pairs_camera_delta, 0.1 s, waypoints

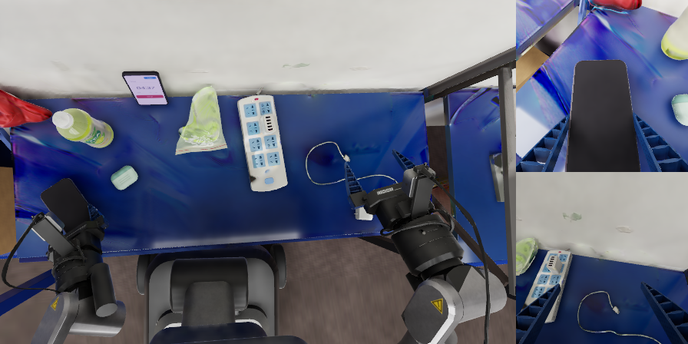R 231 -20 661, -27 -77 58, 96 -25 12, 101. L -439 109 784, -48 -55 68, 82 -57 12, 78. Camera 870, 12 -3 -99

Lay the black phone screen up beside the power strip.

L: position x=+1 y=-1 z=-10 rotation rx=+0.5 ry=-0.3 rz=-0.4 grip=-41
